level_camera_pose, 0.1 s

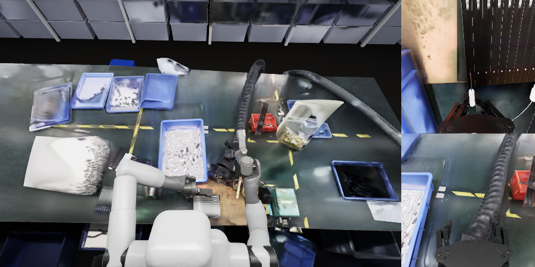R 203 1014 490, -10 58 81, 99 0 12, 72. L -61 1212 195, -1 100 -2, 4 -2 -100, 10. Camera 1234, 0 88 47, 100 0 0
R551754372490558581599500512072 L485803299499600498504498400010

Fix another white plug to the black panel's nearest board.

L485802299499600498504498400000
